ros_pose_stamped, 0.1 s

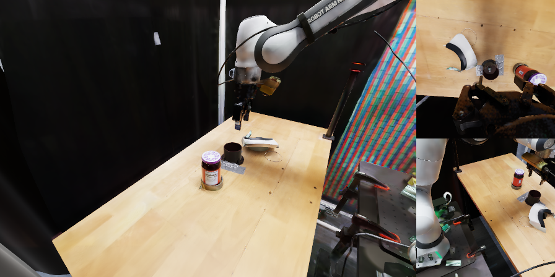R 635 115 185, 0 0 -100, -18 98 0, 88. Camera 351 655 486, 56 -65 -52, -77 -64 -1
pose: {position: {x: 0.6346, y: 0.1149, z: 0.1847}, orientation: {x: 0.092, y: -0.996, z: -0.001, w: 0.002}}
gripper: {position: 0.0884}

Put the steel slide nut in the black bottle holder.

finished: true
